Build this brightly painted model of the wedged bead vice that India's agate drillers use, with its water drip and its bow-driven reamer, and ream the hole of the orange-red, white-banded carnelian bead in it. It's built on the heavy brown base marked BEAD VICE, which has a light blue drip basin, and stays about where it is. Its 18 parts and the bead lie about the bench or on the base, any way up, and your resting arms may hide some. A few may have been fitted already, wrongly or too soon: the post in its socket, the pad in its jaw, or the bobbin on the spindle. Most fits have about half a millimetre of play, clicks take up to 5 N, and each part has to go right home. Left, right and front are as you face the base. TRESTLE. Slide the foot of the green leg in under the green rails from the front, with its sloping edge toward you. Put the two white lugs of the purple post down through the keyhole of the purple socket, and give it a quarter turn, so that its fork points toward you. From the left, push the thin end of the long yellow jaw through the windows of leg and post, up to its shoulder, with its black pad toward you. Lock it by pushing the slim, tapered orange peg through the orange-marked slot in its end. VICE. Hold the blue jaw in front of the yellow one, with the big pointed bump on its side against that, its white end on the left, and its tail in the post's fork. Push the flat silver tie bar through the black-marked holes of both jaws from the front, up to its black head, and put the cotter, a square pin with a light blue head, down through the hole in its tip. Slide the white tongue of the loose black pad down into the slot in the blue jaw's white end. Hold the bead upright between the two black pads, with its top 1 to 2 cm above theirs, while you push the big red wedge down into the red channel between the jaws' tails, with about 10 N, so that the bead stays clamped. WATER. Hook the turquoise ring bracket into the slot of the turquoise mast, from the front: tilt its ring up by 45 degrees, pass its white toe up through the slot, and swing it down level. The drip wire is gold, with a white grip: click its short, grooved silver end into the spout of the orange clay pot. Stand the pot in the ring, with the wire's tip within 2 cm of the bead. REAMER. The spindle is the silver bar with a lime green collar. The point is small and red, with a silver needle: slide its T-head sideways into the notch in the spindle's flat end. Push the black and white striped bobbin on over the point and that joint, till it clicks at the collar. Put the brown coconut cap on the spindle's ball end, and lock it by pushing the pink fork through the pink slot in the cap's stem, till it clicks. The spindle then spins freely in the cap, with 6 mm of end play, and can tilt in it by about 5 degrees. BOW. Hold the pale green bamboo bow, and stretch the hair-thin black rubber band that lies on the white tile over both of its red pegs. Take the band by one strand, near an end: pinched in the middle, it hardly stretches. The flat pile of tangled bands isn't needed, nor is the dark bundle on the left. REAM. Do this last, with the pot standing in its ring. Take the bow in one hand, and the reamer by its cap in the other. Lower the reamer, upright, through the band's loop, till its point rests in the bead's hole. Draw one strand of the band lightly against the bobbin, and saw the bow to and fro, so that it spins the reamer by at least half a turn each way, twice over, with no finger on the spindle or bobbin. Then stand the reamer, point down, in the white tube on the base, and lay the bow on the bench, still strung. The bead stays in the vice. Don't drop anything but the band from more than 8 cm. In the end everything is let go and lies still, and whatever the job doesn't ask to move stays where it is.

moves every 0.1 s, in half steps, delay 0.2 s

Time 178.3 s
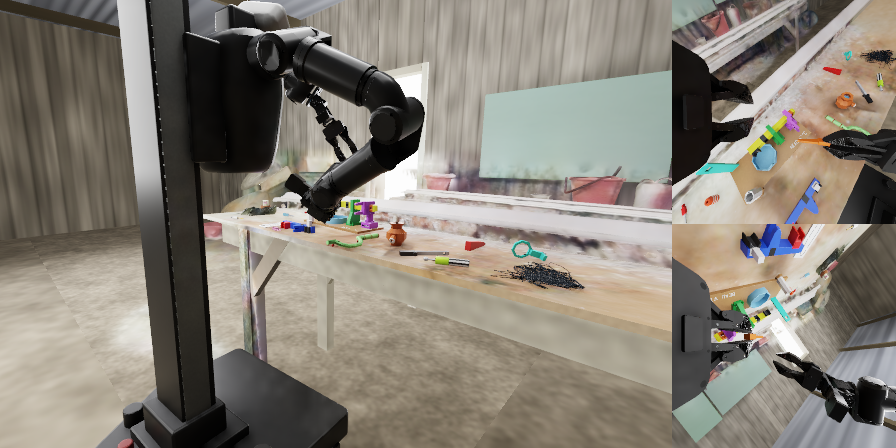C510 R501524551520490597553417481011e531479433 L517501588551586501415550513026e412396586

R499510492495506497490 L531510494509502502500e520530508
R499508492497508496490 L531510490506502501500
R499508492497508496490 L533506490506502501500
R497510493495506497490 L531508494507502503500
